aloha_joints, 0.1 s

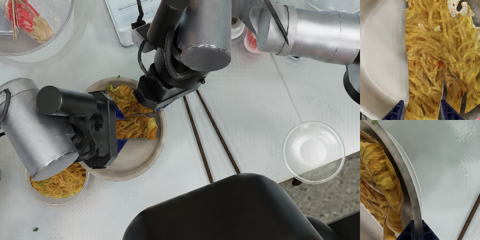R joints -65 -47 50 -103 -86 82 -36, 333 -41 128, -5 36 -93, 16 -92 -36, 7. L joints -64 51 -50 -119 79 82 -58, 314 34 149, 4 -29 -96, 95 -30 13, 37. Camera 137 -8 1063, 17 -6 -98, -36 -93 0
[-1.116, 0.899, -0.869, -2.076, 1.370, 1.435, -1.019, 0.35, -1.138, -0.822, 0.876, -1.796, -1.498, 1.435, -0.630, 0.07]

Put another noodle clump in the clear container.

[-1.108, 0.886, -0.886, -2.067, 1.350, 1.422, -1.015, 0.34, -1.138, -0.822, 0.876, -1.796, -1.498, 1.435, -0.630, 0.00]
